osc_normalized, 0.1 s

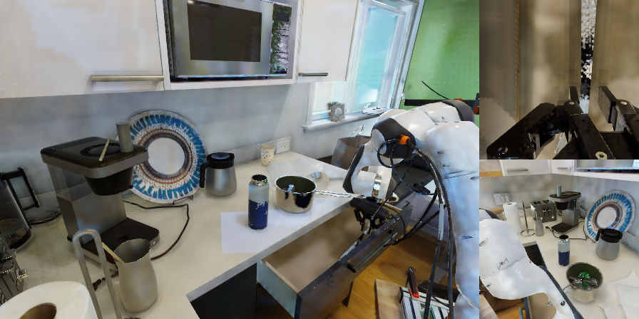R 543 183 -137, 2 -1 -100, 40 92 0, 28. Camera -537 323 558, 84 40 -36, 43 -90 0

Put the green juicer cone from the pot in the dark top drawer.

[-0.001, 0.000, 0.014, 0.000, 0.000, 0.000, 0.38]
